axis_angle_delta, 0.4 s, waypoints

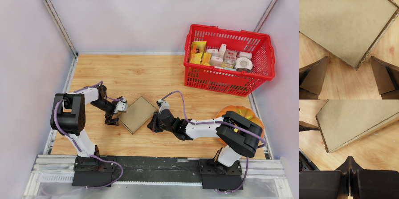R 196 42 54, 48 65 -59, 33 -76 -56, 0. L 258 209 22, -9 -67 -74, -99 12 1, 91. Camera -164 17 952, 50 3 -87, 3 -100 -2

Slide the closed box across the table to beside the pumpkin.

right position: 9.2 -2.5 15.3; rotation: -0.06 -0.88 -0.46 17.4
left position: 0.6 -2.5 0.0; rotation: 0.22 -0.02 -0.97 10.7
